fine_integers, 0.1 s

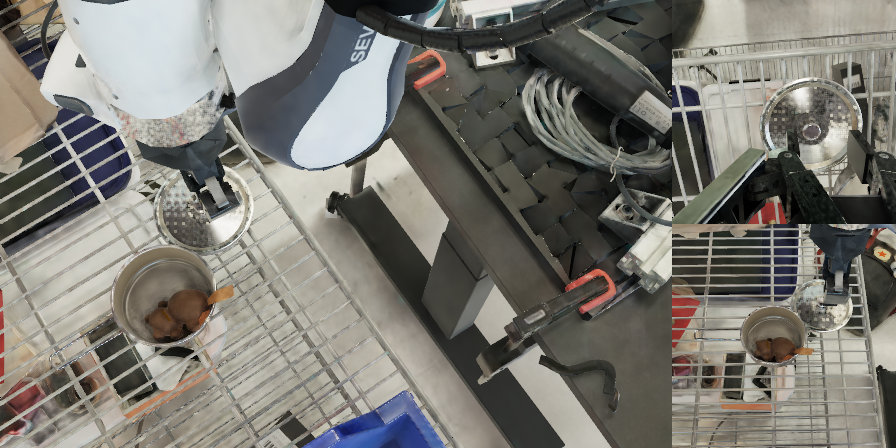R 528 -118 61, -2 -1 -100, 1 100 -1, 42. Camera 582 225 807, -18 -31 -93, -87 49 0
52832,-11783,6109,-162,-31264,123,4174

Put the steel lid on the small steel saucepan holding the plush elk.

53310,-12202,6092,-11,-31387,42,4176
